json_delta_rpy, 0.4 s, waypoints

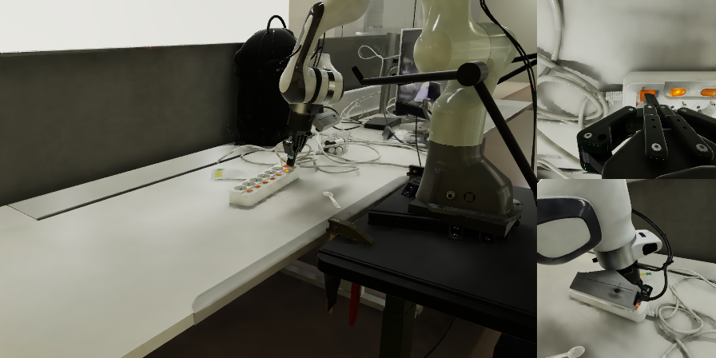R 515 -106 56, 22 3 -97, -12 99 0, 0. Camera -297 1060 465, 58 -75 -31, -79 -61 0

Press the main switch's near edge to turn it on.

{"arm": {"position": {"x": 0.6, "y": 0.1, "z": -9.8}, "rotation": {"roll": -0.1, "pitch": -0.2, "yaw": 0.4}}}
